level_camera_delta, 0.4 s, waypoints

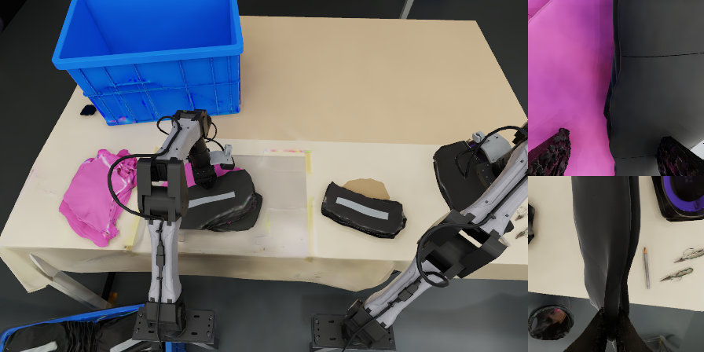R 549 664 387, 21 96 19, 94 -25 22, 9. L -184 877 521, 7 98 -16, 28 -17 -95, 60. Camera 914, 0 85 52, 100 0 0

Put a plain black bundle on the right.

R500500500500500500491 L496506496498500502440
